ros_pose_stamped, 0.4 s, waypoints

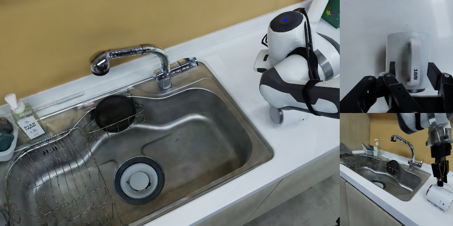R 542 -211 110, -10 -39 -92, -97 22 1, 50. Camera 239 391 815, 51 -27 -82, -48 -88 0
pose: {position: {x: 0.5418, y: -0.2107, z: 0.1101}, orientation: {x: 0.611, y: -0.765, z: 0.123, w: 0.162}}
gripper: {position: 0.0500}

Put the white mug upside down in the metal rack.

pose: {position: {x: 0.5409, y: -0.2160, z: 0.1084}, orientation: {x: 0.560, y: -0.732, z: 0.231, w: 0.311}}
gripper: {position: 0.0502}
